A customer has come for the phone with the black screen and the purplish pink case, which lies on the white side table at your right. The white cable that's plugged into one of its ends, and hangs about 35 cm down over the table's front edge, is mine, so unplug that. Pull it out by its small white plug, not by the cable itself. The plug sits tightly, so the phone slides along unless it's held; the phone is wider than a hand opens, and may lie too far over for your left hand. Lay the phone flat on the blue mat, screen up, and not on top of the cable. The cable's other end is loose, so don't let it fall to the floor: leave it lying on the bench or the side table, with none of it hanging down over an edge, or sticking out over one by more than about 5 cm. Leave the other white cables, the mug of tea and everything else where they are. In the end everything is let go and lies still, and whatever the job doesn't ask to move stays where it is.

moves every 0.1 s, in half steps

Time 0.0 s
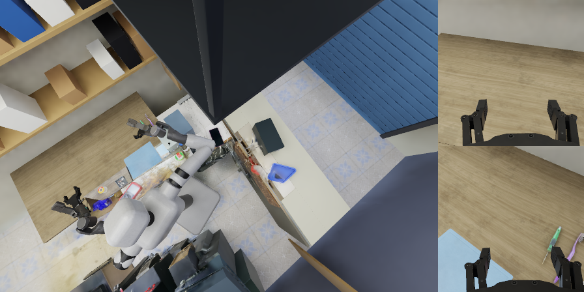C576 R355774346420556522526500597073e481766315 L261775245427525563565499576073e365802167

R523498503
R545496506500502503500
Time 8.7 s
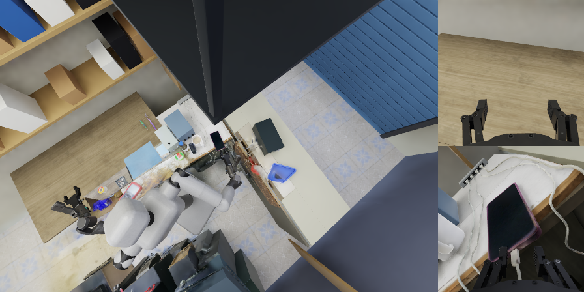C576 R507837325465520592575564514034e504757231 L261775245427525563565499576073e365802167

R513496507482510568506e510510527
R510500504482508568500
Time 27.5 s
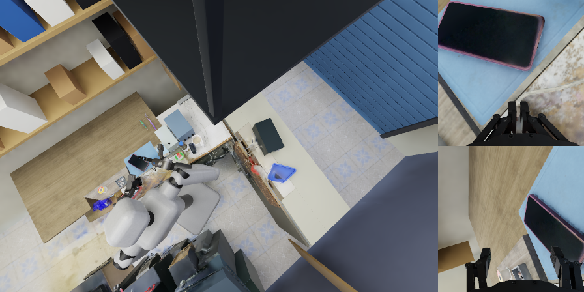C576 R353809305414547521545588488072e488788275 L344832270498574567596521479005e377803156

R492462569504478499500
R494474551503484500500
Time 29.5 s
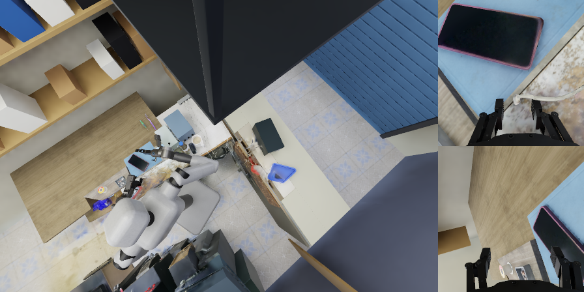C576 R352804314413547512547588494072e487786285 L343829269499574567596520479036e375803155

L482448484508500500510
L479442481511500500506e476490473
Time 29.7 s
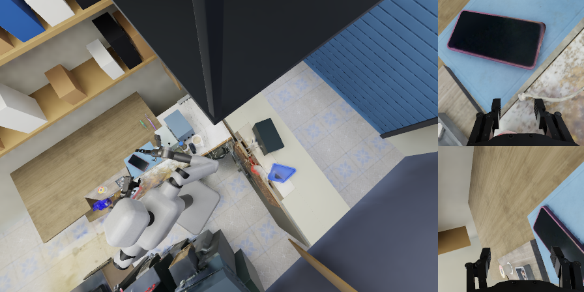C576 R352804314413547512547588494072e487786285 L342823268500572569596520479042e373802153

L473438478514500503508e478488466
L465434476516498504505
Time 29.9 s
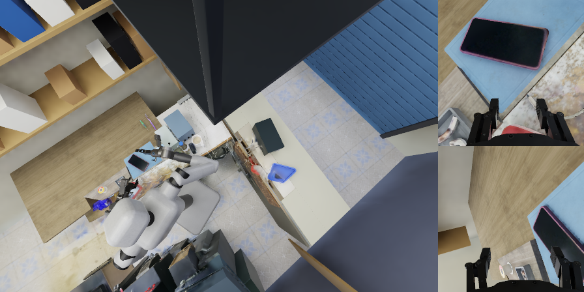C576 R352804314413547512547588494072e487786285 L339817266499568573595522480047e371801150

L471442478514498503505
L479456481511500500500
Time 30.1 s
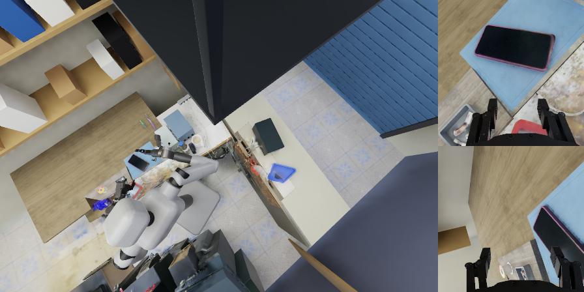C576 R352804314413547512547588494072e487786285 L336811264499565576595524481050e371801148

L489478489506500500500e490492482
L494494494e489494486
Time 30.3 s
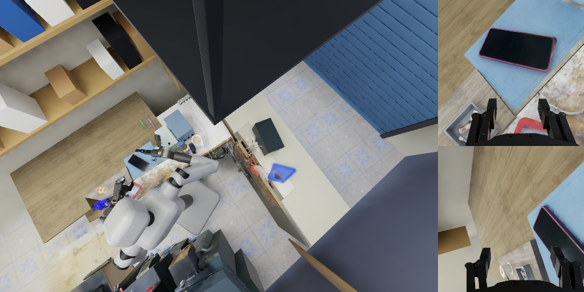C576 R352804314413547512547588494072e487786285 L335810263499563577595524482050e370800147

hold
L503496500
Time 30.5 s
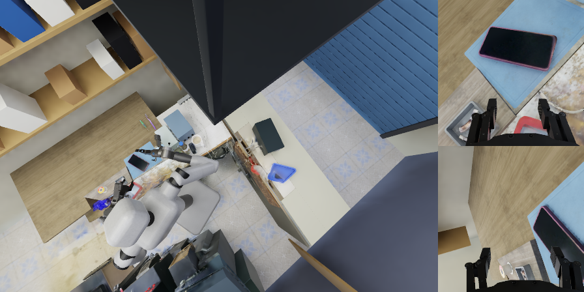C576 R352804314413547512547588494072e487786285 L335810262498564577595524482050e370800146

hold
hold
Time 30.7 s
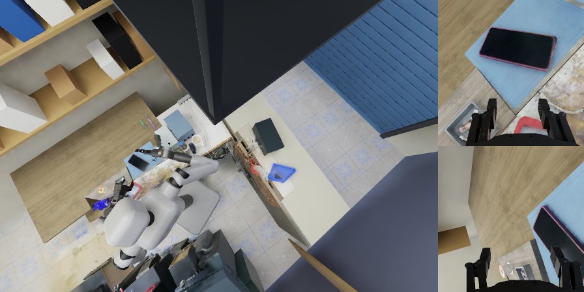C576 R352804314413547512547588494072e487786285 L335810262498563577595524482050e370800146

hold
hold
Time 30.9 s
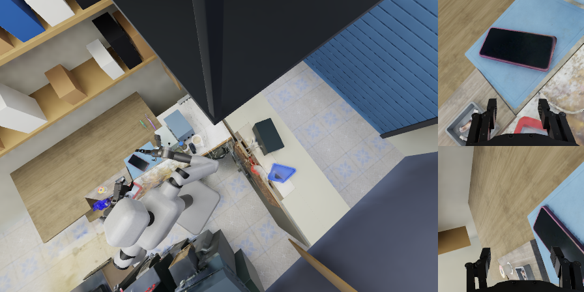C576 R352804314413547512547588494072e487786285 L335810263498563577595524482050e370800146

hold
hold
